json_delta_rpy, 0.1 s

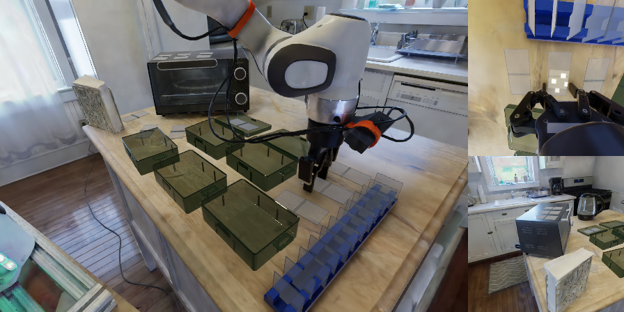R 495 -479 8, -1 1 -100, -97 24 1, 62. Camera 9 -560 384, 71 45 -54, 52 -85 -4

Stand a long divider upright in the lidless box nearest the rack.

{"arm": {"position": {"x": -0.1, "y": -0.4, "z": 0.3}, "grip": 0.69}}
